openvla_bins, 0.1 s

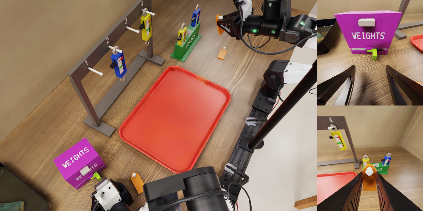R 223 -298 814, -74 -32 59, 61 -68 40, 29. L -173 266 725, -61 -34 72, 74 -58 35, 65. Camera 794, 0 -51 -86

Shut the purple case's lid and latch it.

128 128 128 128 128 128 51 128 128 128 128 128 128 180
